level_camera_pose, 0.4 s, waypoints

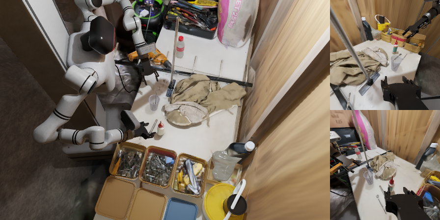R -76 1163 480, 59 69 42, 58 0 -81, 55. L -77 1215 796, 27 70 -66, -92 -1 -39, 63. Camera 1327, 0 89 45, 100 0 0
R481791370559569542558500419055 L481804449527570434408499461063

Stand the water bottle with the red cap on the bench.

R481790369559569542559499419056 L491788482533579448415500447064
